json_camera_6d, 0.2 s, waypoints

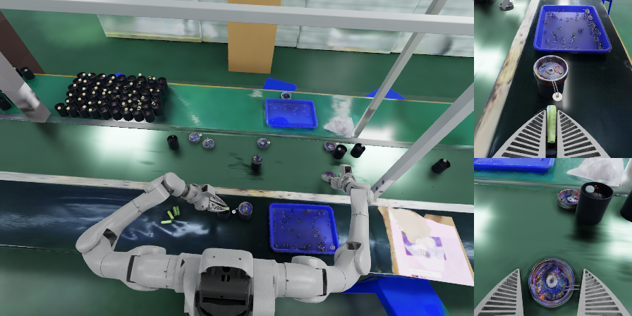R 527 102 1477, -4 -14 99, 100 -2 3, 85. L -66 241 1287, 66 42 63, 0 83 -56, 12. Camera 1301, 2 -55 -83
{"right": {"position": [0.527, 0.102, 1.477], "rotation": [-0.017, -0.989, -0.145, 0.999, -0.022, 0.034], "gripper": 0.085}, "left": {"position": [-0.066, 0.241, 1.287], "rotation": [0.754, -0.364, -0.547, -0.003, 0.831, -0.556], "gripper": 0.012}}

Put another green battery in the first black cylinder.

{"right": {"position": [0.528, 0.103, 1.482], "rotation": [-0.018, -0.989, -0.149, 0.999, -0.023, 0.033], "gripper": 0.086}, "left": {"position": [-0.067, 0.244, 1.295], "rotation": [0.753, -0.362, -0.549, 0.000, 0.835, -0.550], "gripper": 0.007}}
